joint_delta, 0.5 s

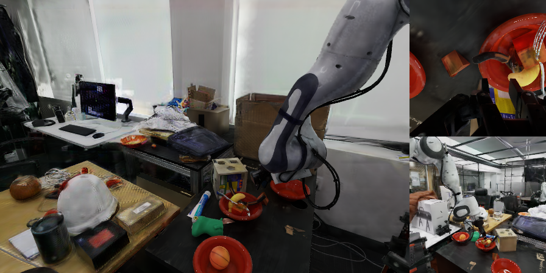R joints 14 46 -9 -121 36 187 -8, 604 -23 147, 30 -11 -95, 35 94 0, 30. Camera 244 584 604, 71 -61 -35, -65 -76 1

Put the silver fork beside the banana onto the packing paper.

R638503416513532447576501
